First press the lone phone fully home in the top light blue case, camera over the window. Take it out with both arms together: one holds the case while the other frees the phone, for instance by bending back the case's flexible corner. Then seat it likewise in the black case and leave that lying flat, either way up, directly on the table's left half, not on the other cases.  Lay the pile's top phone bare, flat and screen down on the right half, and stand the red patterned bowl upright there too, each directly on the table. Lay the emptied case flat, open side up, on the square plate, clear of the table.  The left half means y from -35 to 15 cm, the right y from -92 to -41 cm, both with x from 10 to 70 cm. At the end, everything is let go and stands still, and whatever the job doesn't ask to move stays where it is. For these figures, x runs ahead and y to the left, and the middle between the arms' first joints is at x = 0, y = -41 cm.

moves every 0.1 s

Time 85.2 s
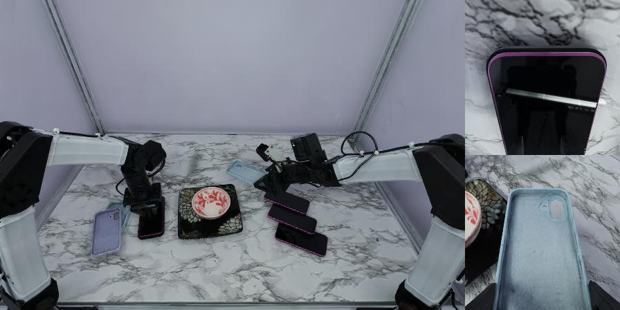C540 R526637386434561544556501583075 L439656364504600500598496520031

L501514503
L501514503
L501514503
L501514503
L501513503
L500500500
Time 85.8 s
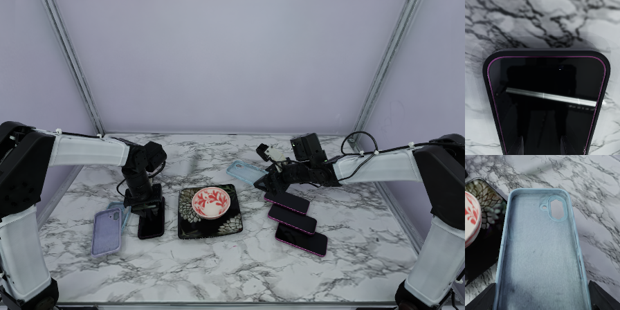C540 R526637386434561544556501583075 L439657364504600500598496521031

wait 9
L498490496498499501500
L496479492496499502500
L502465493498495500500
L508452495499491498500
L530441500506481491518
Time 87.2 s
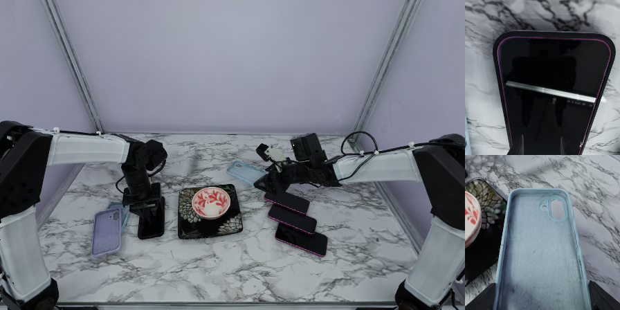C540 R526637386434561544556501583075 L440653362503600497597498525034

L548434501511472485518
L563439495514466480514
L572446492514463478500
L569461492513466478500
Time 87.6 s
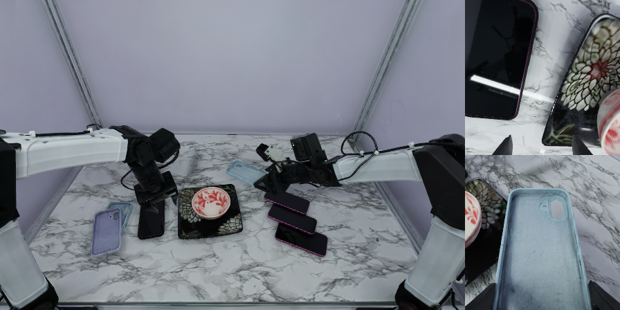C540 R526637386434561544556501583075 L458639358517598510586481547050

L563473494512469479500
L544485495509477485500
L528492496507484491500
L514490503506490494500
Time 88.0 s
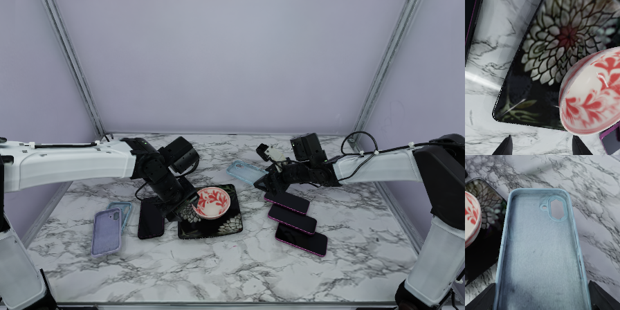C540 R526637386434561544556501583075 L472639352526595517574469560050

L506487507506493496500
L501486509506495497500
L499487509506497498500
L499487508506498498500
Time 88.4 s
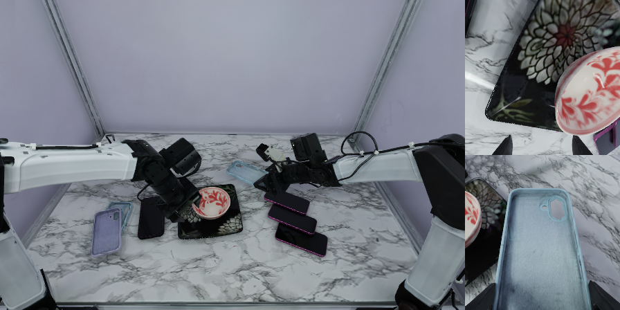C540 R526637386434561544556501583075 L473639353526595519571468563050

L499487507506498498500
L500487506505499498500
L500490505504499499500
L500495503
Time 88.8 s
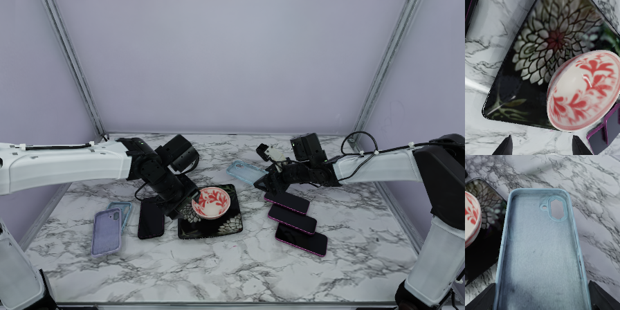C540 R526637386434561544556501583075 L473636354527593524570464562050

L500499502
hold
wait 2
L508507507500500499500
L514514514501500498500
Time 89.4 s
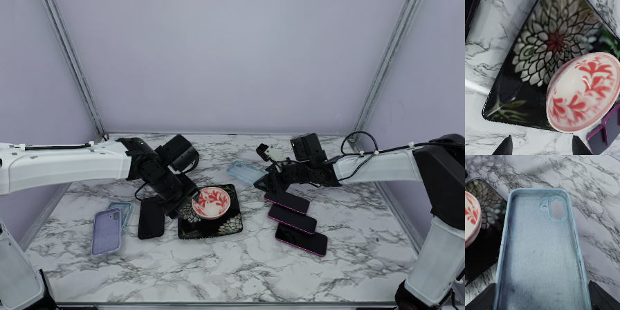C540 R526637386434561544556501583075 L473636354527593525569463562050

L516521517
L516526517
L514526514
L513524511
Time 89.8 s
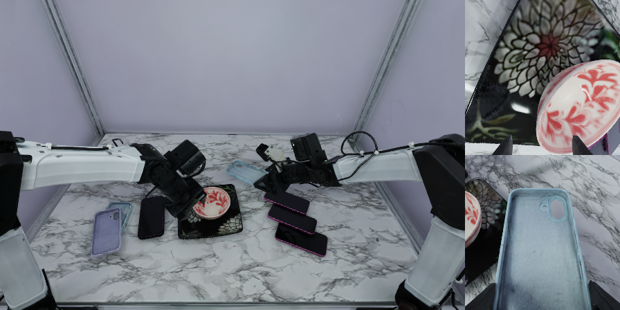C540 R526637386434561544556501583075 L477642358528593525569462562050

L509525508499501499500
L505528505498500501500
L501525502497500502500
L500521499497501502500
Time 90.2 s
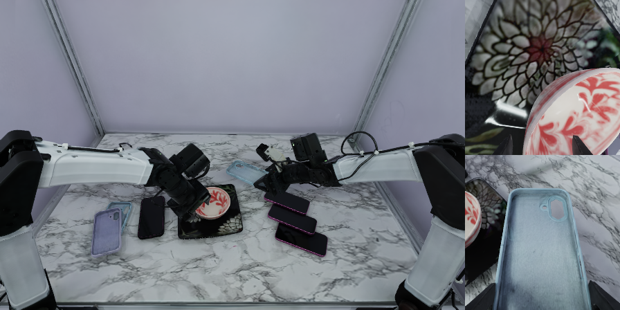C540 R526637386434561544556501583075 L479646360529592526569461561050

L498516498497500502500
L497514497497500502500
L497514496497500502460
L496514497497500502460
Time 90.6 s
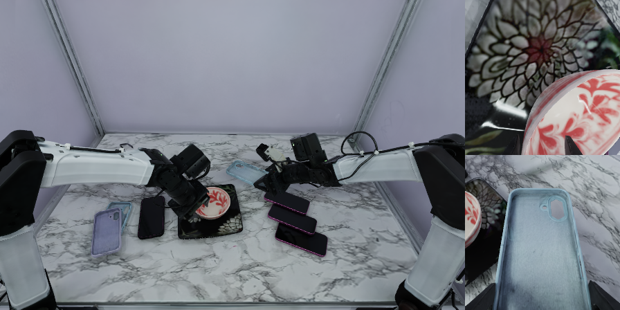C540 R526637386434561544556501583075 L479646360529592526569461561038

L497513497497500502463
L498509498497501501489
L500504498
L498505497
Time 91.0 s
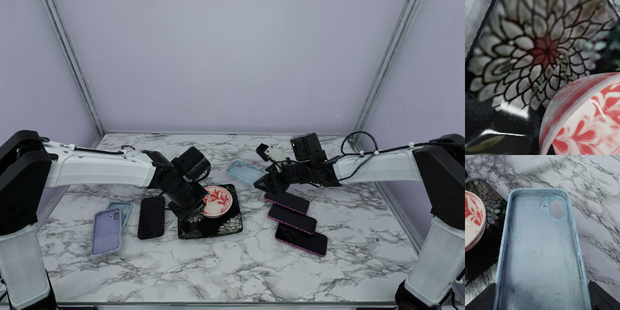C540 R526637386434561544556501583075 L479648360528593525569462562005

L498505498
L494495495497500503497
L491486492496500505497
L491474491496500505497
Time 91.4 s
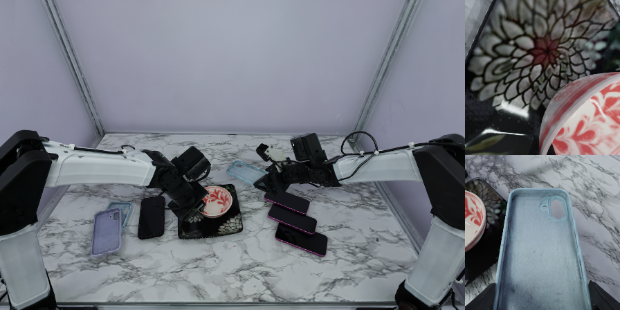C540 R526637386434561544556501583075 L479648360528593525569462562005

L492462492496500504497
L497452493498501502497
L505443496
L524437490504506495497
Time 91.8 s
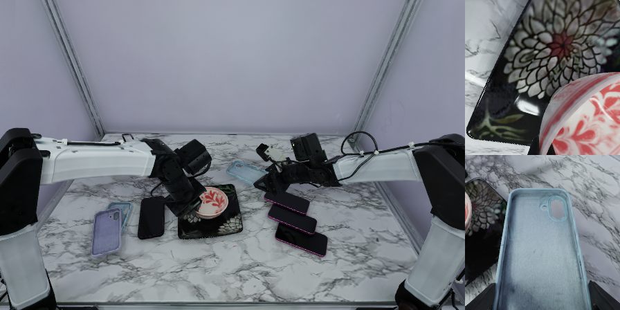C540 R526637386434561544556501583075 L476643357520596517572473565005

L538436481506510493497
L552446469506515493497
L560457460506518492497
L561472459505518493497
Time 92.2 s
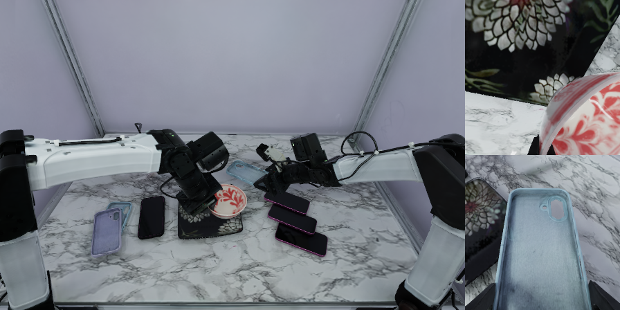C540 R526637386434561544556501583075 L490632348527595516580469552004

L560485460505517493497
L558497464504515493497
L558502468505514491497
L549506479505510489497
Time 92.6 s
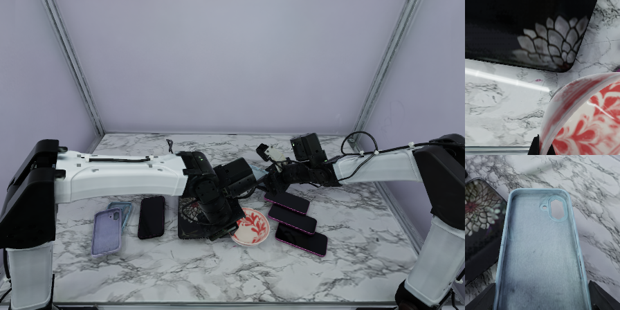C540 R526637386434561544556501583075 L503639334526596510588473539004

L542507489506507488497
L530505498506504488497
L520508502505502490497
L515508503504501492497
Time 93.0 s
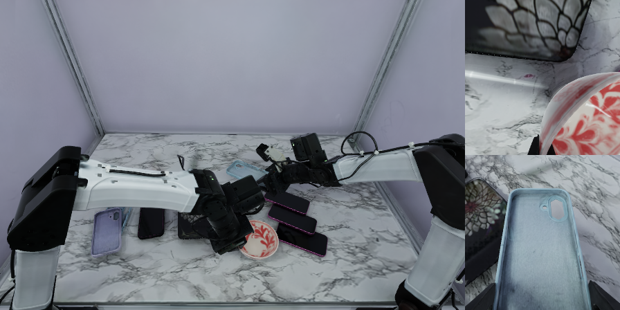C540 R526637386434561544556501583075 L508646331529595509589470535004

L515505503504501492497
L515501503504501492497
L509505501503501495497
L506504499502501497497
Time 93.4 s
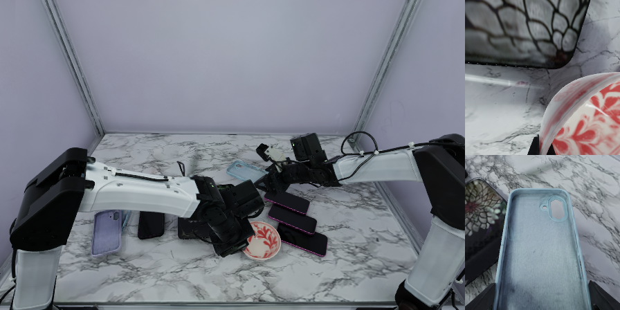C540 R526637386434561544556501583075 L510650332533594511587465534005

L503502498
L501502497
L500502497
L500501497
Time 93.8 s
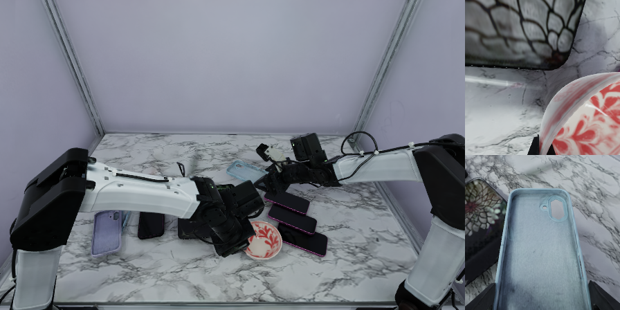C540 R526637386434561544556501583075 L511650333535593511587463534005

L499502497
L499501497
L499501497
L499501497
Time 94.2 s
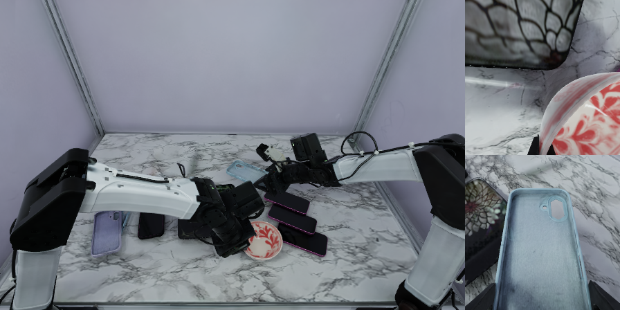C540 R526637386434561544556501583075 L511650333535593512587463534005

L498501497
L498501497
L498501497
L498501498
L498501498
L498501498
L497501498500500501540
